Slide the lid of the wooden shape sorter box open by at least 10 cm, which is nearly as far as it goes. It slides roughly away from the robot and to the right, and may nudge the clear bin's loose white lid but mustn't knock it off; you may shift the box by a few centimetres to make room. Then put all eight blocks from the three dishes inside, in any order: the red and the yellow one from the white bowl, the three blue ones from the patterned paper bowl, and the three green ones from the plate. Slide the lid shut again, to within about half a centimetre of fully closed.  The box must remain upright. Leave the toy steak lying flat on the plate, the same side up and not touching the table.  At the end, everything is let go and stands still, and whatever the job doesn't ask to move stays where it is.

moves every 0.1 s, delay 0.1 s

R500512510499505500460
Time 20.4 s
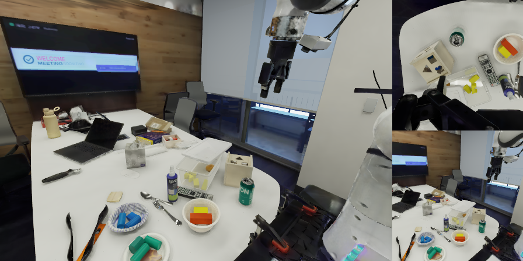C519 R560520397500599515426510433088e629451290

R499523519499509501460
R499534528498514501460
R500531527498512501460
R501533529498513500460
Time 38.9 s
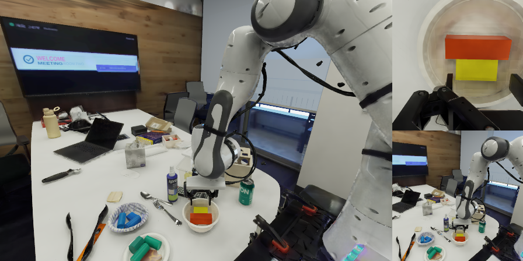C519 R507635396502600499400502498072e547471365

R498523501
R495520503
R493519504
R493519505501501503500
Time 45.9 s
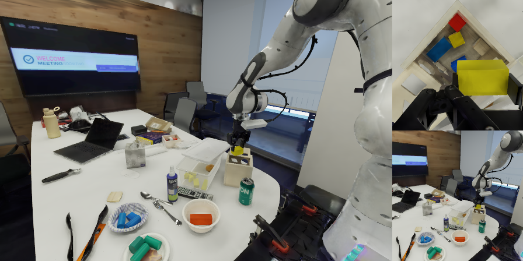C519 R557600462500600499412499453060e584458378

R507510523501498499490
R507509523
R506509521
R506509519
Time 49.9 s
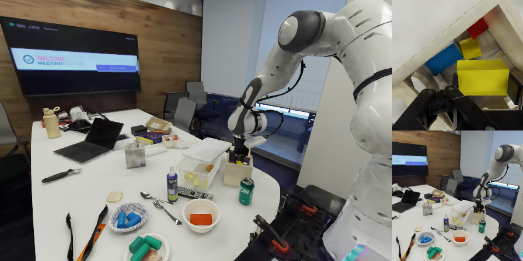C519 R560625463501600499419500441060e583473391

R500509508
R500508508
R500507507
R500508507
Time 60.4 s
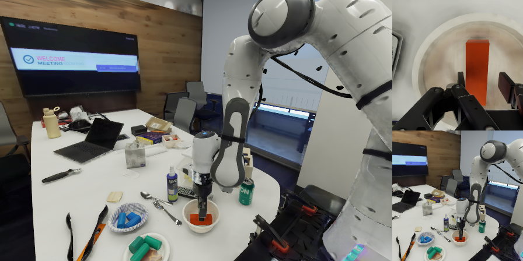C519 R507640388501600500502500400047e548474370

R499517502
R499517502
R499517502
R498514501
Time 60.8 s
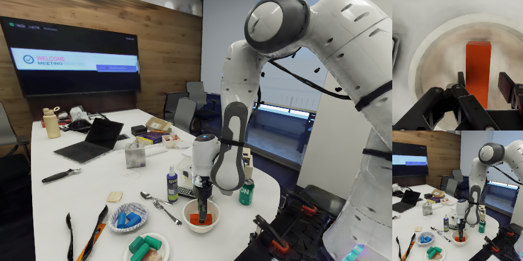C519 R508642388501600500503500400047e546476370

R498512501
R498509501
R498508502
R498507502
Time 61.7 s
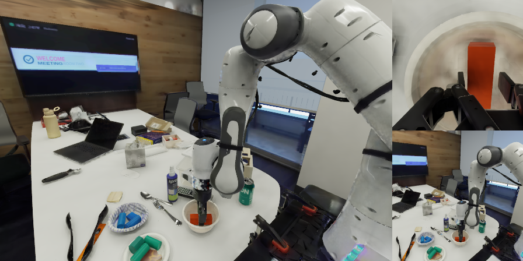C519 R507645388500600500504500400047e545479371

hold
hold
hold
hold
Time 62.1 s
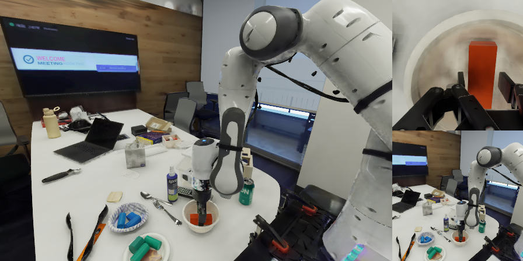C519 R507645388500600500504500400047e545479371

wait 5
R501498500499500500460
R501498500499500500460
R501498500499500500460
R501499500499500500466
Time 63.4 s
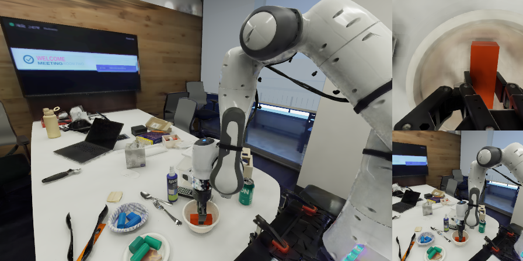C519 R507645389500600500504500400032e545479371

hold
R501499498
R501499498
R501487498
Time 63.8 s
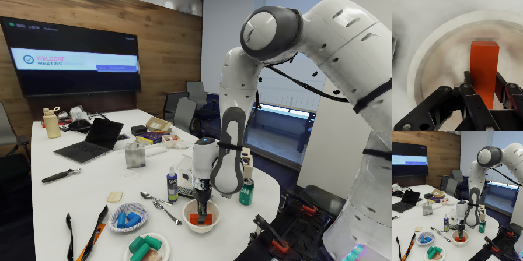C519 R507645389500600499504499400032e547478372

R501475499
R502455500
R504439502
R515433516501503500490
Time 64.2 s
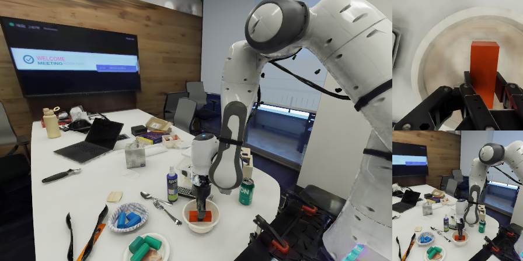C519 R506637389500600499504499400032e551472371

R527432530501505500490
R533446536500506500490
R535459537500506500490
R532470534500506500490
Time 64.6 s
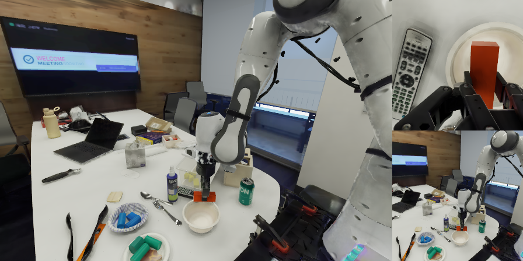C519 R513620400500600500499500400032e564460370

R521481522499504500490
R518485522499504500490
R517486525499504500490
R520484531500505500490
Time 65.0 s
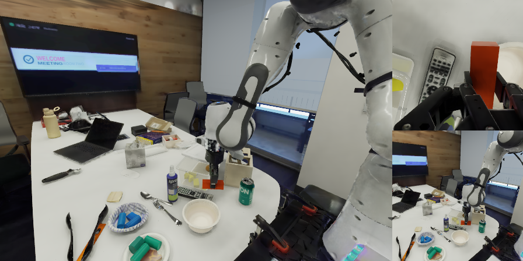C519 R520615408501600500495500400032e572456370

R515486527500504501490
R515487531500504501490
R515487533500504501490
R517487538500505500490
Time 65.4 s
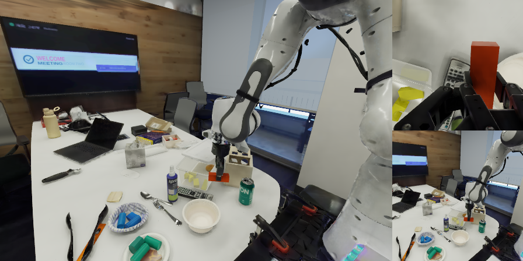C519 R527611417500600500491500400032e577455371

R513489532500504500490
R513490534500504501490
R514491535500504501490
R517490539500505501490
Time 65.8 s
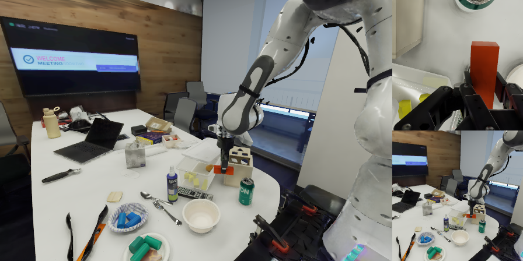C519 R535608428501600500487500401032e582454372

R513492534500504501490
R513493535500504501490
R514494537500504501490
R516494541500505501490
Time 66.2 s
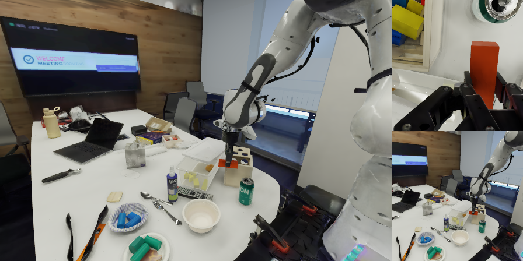C519 R541605438501600500483500401032e585454373

R513497535500504501490
R514499537499504501490
R515502540499504501490
R516503543499505501490
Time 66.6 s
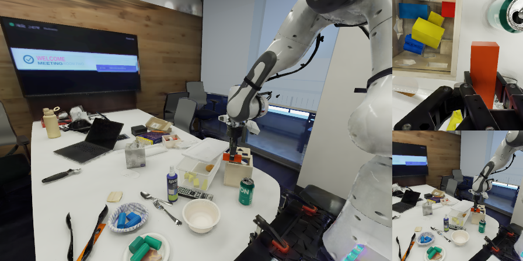C519 R547602446501600500480500402032e588454375

R513505539500504501490
R512507536500504501490
R509508532499504501490
R507508530499503500490
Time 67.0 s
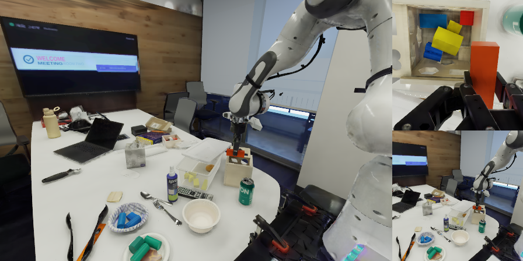C519 R553601454500600500477500403032e590456377

R506508528499503500490
R504509525
R503509521
R502509519500502501490
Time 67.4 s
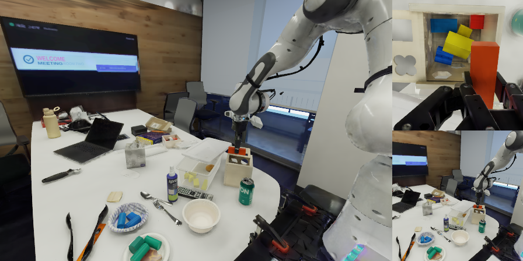C519 R556601460501600499475500403032e591458380

R502509518
R503508517
R503508517500502501490
R502508515
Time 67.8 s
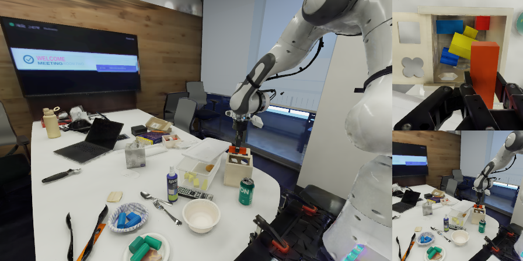C519 R557601462500600500475500403032e591459381

R500508513
R498508511
R497508509
R497508509
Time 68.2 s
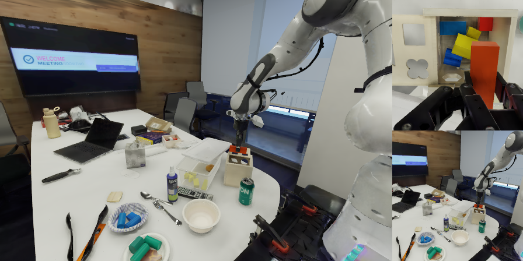C519 R558601463500600500474500403032e592460381

R497508508
R498508507
R498506505
R498504503
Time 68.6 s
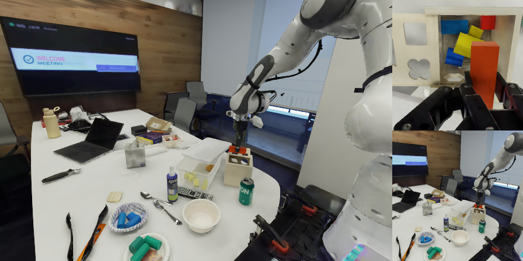C519 R557603465499600499473499404032e592461383

R498501502
R498499500
R499498499
R501498499
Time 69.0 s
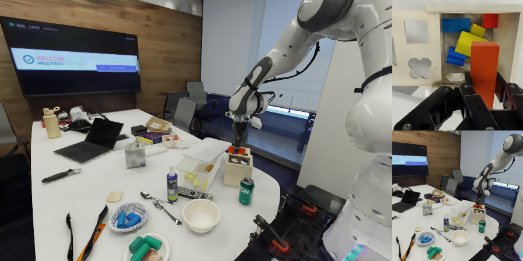C519 R556603466500600499474499404032e591462384

R502498499
R502498499
R501498499
R500498499
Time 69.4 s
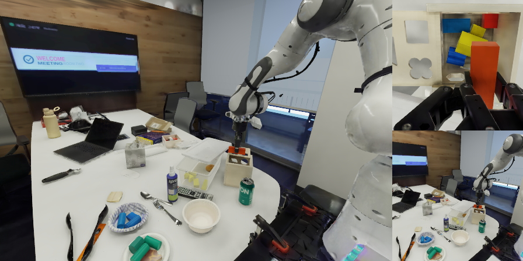C519 R558604465500600499473499404032e591462384

R500498499
R500498499
R508510494
R515523490
R518530488
R514536492
R508538496
R504537499
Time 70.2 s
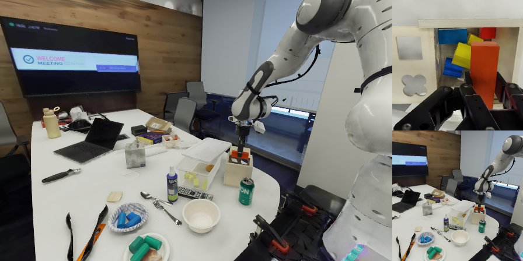C519 R562612462500600498472498404032e591464386

R503535500
R502529502
R502525503
R502521504502498499490
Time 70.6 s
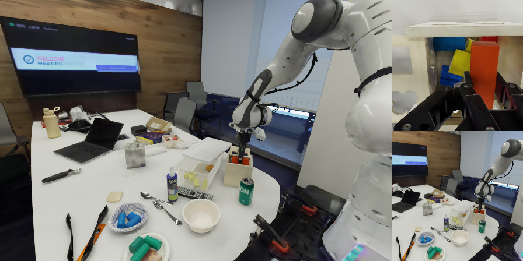C519 R563619461499600498471498404032e591468389

R501519505502498499490
R500516505502498499490
R500516505502498499490
R500516505502498499490
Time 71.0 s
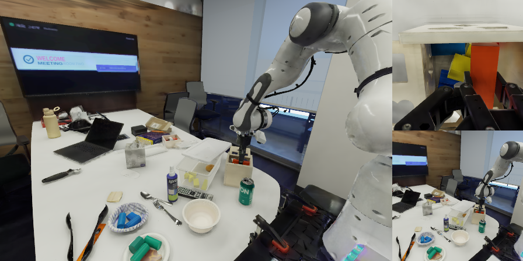C519 R563621460500600497472497404032e591470390

R500517504503498499490
R500517504503498500490
R499515504
R499512504
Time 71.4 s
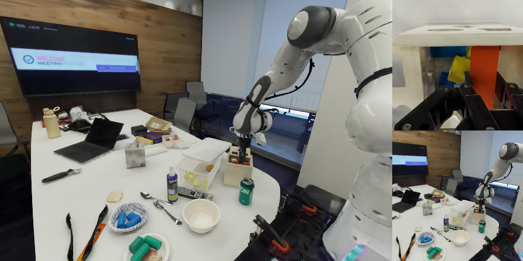C519 R563624460500600498472498404032e590471391

R499509504
R499507505
R499507505
R500507504
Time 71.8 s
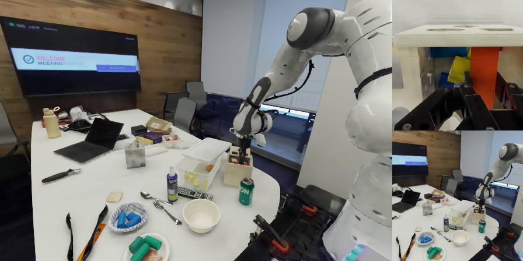C519 R563625461500600499473499404031e590472392

R500506503
R500504502
hold
hold
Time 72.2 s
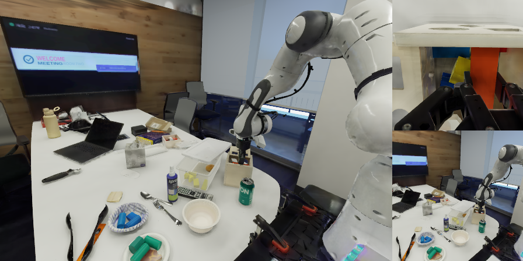C519 R563626462500600500474500403031e590473393

hold
R500498499
R500498499
R500498499
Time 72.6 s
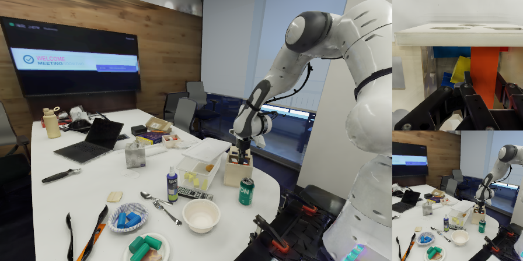C519 R563626462500600500473500404031e590473393

R500498499
R500498499
R500498498
R500498499
R500498499499500500514
R500498499499500500508
R500498498499500500508
R500499498
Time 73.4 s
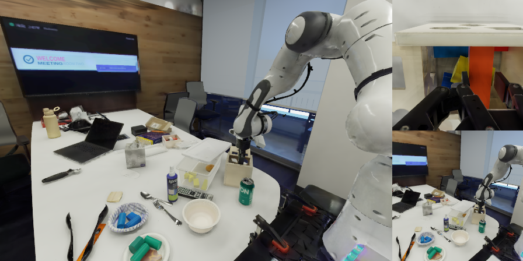C519 R563626462500600500473500404039e590473393

R500499498
R500499497
R500499498
hold
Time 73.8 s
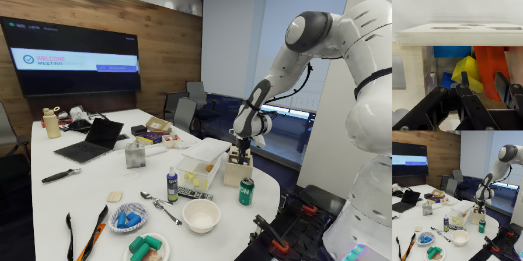C519 R563626462500600500473500404039e590473393

hold
hold
hold
hold
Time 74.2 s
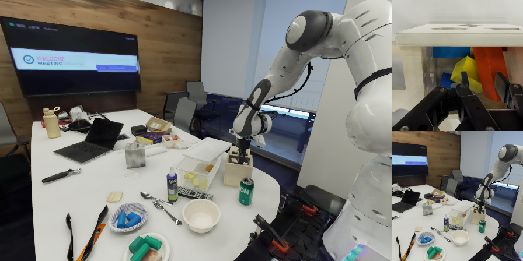C519 R563626462500600499473499404039e591472392

hold
R500487500
R500473500
R498452498
R497436495500501500500
R485431480
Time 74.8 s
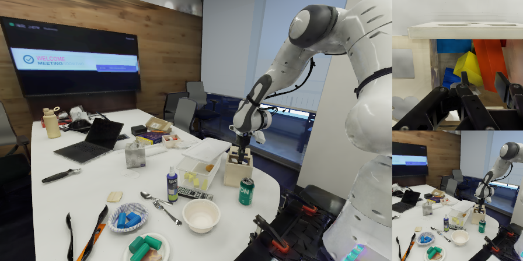C519 R562617463500600500473500404039e591467388

R474433467500503500500
R466449458500503500500
R464465455500503500500
R464478456500503500500
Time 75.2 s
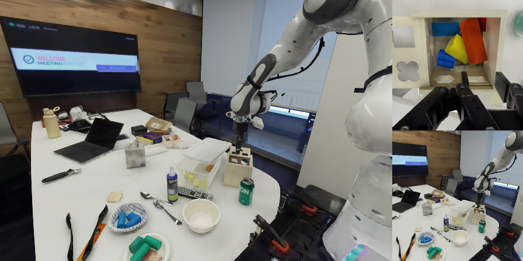C519 R554599456501600500473500404039e591457378

R473488465500503501500
R474492467500504501500
R472494468500504501500
R467494466500504501500
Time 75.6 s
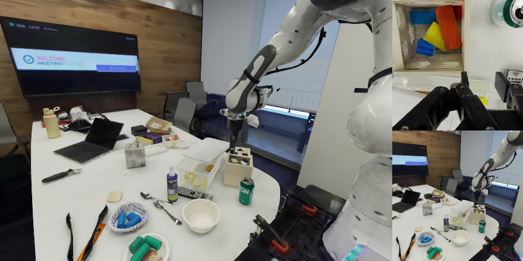C519 R545596447501600499471500404039e588452372

R470495471500503501500
R469496470501503501500
R468497469501504501500
R465499467501504501500
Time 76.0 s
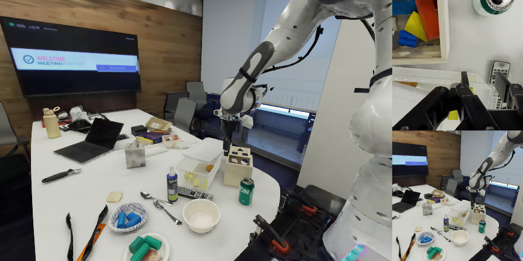C519 R535595437502600499470499405039e584451368

R470499472501503502500
R469500472501503502500
R468502472502503502500
R464503470502504502500
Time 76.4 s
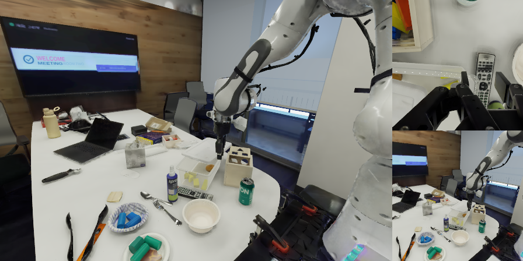C519 R526595429502600498468499405039e581450366

R469503474502503502500
R468504474502503502500
R467505474502503502500
R464507471502503502500
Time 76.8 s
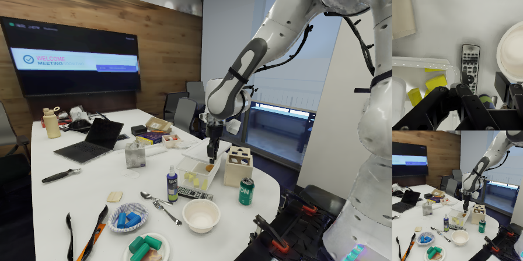C519 R517596421502600498466499406039e578450364

R469507476502502502500
R467510475502502502500
R466512475502502502500
R462515473502503502500
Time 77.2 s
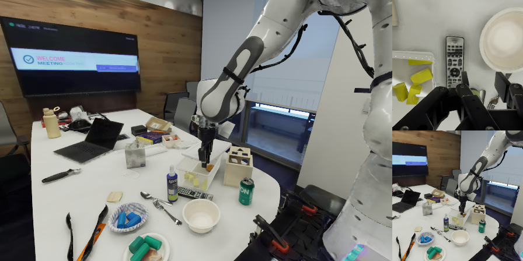C519 R509596414502600498465499406039e574450362

R467515477502502502500
R465516477502502502500
R463516478502502502500
R458517476502502502500
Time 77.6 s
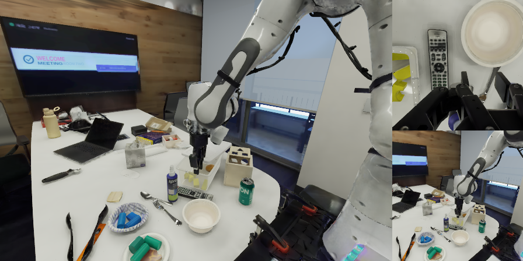C519 R501599405502600498464499407039e570452361

R463516481501502502500
R462517481501502502500
R461518480501502502500
R458520478502503502500
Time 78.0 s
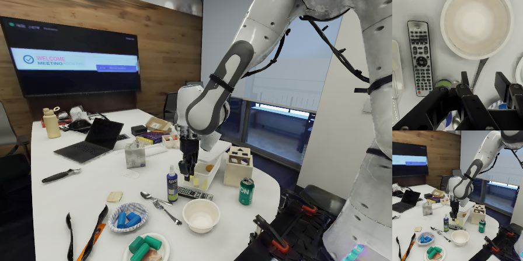C519 R491602396502600498462499407039e564454361

R463519481502502502500
R462520481502502502500
R462521481
R459523479502502501500
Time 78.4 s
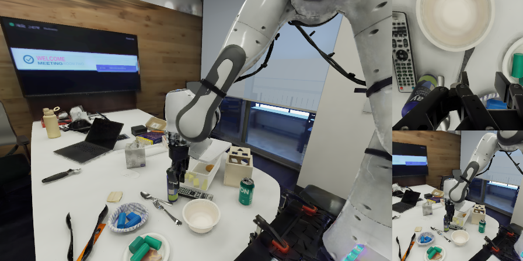C519 R482605388501600498461499408039e559457360

R464521483
R463523482502502501500
R463524482502502501500
R460525479502503501500
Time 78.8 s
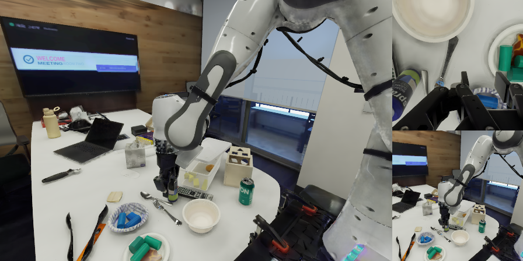C519 R472608380501600498460499408039e552461359

R466523483
R465525482
R465527481
R462529479502502500500
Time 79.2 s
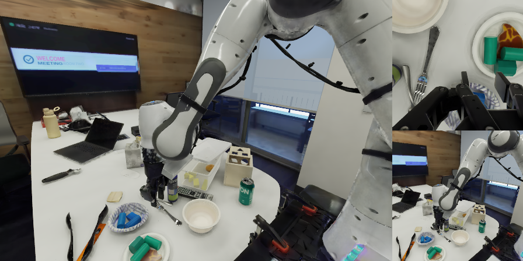C519 R465612374500600498459498409039e547466357

R467527483
R467530483
R467532483502502499500
R466534482502502499500
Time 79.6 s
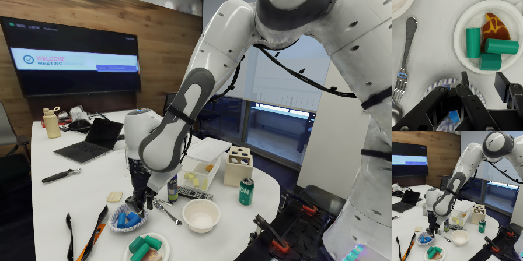C519 R456617366500600498457498410039e541472356

R470532485502502499500
R477535490
R484536496
R489535500
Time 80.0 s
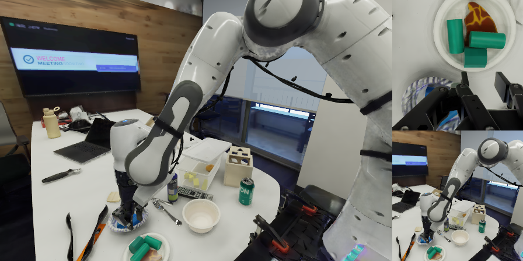C519 R450624361500600497456498410039e535478354

R491532502
R491529502503501500500
R491525502503501501500
R491523502503500501500
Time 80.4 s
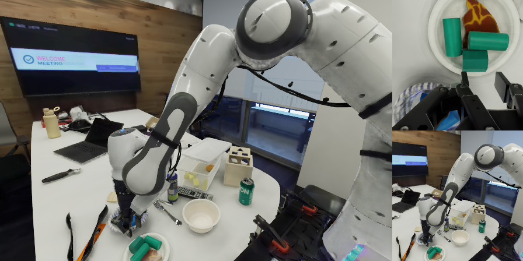C519 R449629361501600497455498411039e533483354

R491522501503500501500
R491521501503500501500
R492522501503500501500
R493519502503500501500
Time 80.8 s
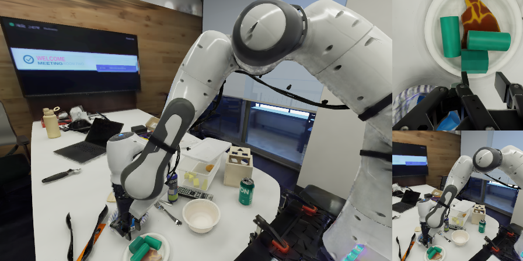C519 R448632360502600497455498411039e531486354

R494517502503500502500
R494514503503500502500
R494512503503500502500
R494511503503500502500
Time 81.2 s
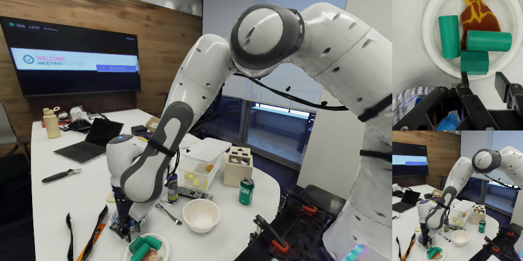C519 R448633360502600497455498411039e530487354

R494511502503500502500
R496511501503500501500
R497509500
R498505500
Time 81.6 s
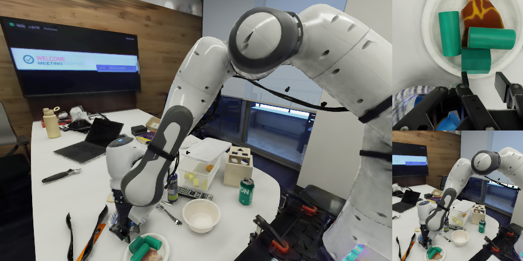C519 R447636361501600499455500411039e529489353

R498501501
R499498502
R501497502
R502498501
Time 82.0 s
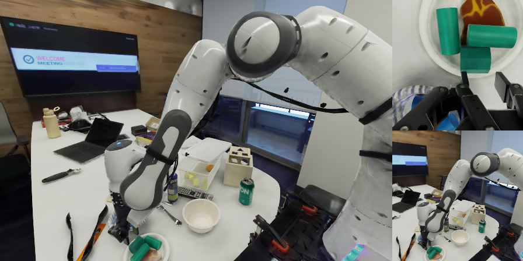C519 R446637361500600500455500411039e529490352

R503498500
R503498499
R503498499
R503498499
R503498499
R503499499
R505499499499501500513
R508499498499501500513
